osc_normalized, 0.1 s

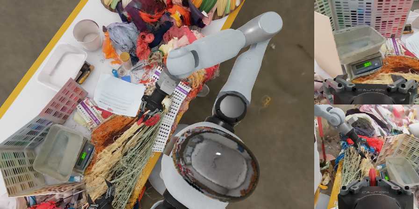R 259 -18 430, 13 79 -60, 97 2 24, 12. L 297 329 203, 78 -22 -58, -26 -96 2, 101. Camera 134 46 1265, 12 -19 -97, -85 -53 0

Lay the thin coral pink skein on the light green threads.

[-0.005, 0.105, -0.098, 0.008, 0.009, 0.008, 1.00, 0.000, 0.000, 0.000, 0.000, 0.000, 0.000, -1.00]
